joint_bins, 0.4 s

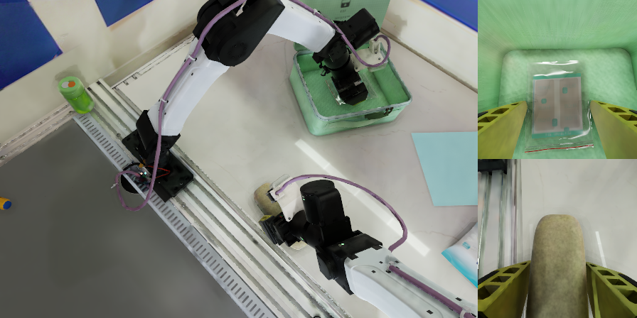R joints 65 87 29 5 -10 -13, 115 11 20, 9 62 -78, 99 -14 0, 63. L joints -18 130 93 -19 9 12, 519 109 22, 47 -31 -83, -54 -84 1, 82. Camera -89 -55 692, 31 30 -90, 71 -70 1

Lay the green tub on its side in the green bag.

123 97 161 62 126 127 161 135 71 117 65 140 93 224
